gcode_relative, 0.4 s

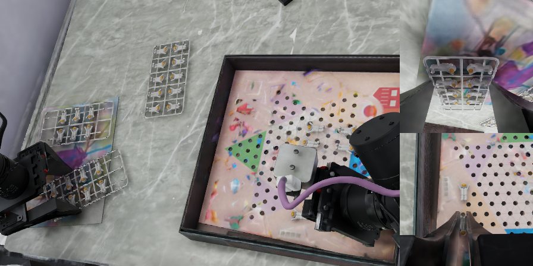R 191 -38 31, 5 84 -54, 100 -6 0, 10. L 195 403 22, 0 2 -100, 85 53 1, 76. Camera 2 -200 718, 36 44 -82, 21 -90 -39

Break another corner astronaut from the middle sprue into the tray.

T1 G91 G1 X0.5 Y1.0 Z1.9 A0.1 B-0.1 C-0.1 S0.0
T2 G91 G1 X0.0 Y0.7 Z-0.1 A-0.3 B0.1 C-0.1 S35.7
